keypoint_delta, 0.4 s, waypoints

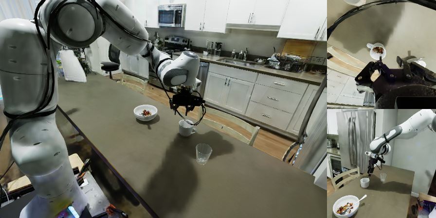R 107 452 767, -2 97 24, -100 -3 5, 56. Camera 617, 1 49 87, 100 -2 0

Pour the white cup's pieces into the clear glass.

R554518520443490554464482501
